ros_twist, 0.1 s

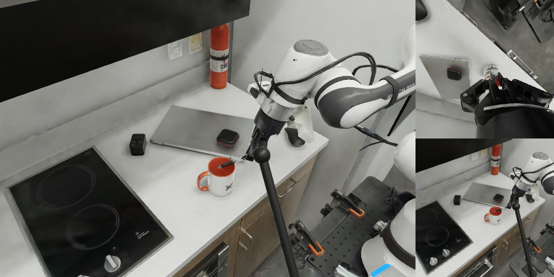R 414 115 151, 20 17 -96, -65 76 0, 13. Camera 46 581 741, 57 -47 -67, -64 -77 0

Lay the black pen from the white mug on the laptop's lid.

twist: {linear: {x: -0.024, y: -0.021, z: 0.053}, angular: {x: 0.28, y: -0.32, z: 0.01}}
gripper: {position: 0.000}
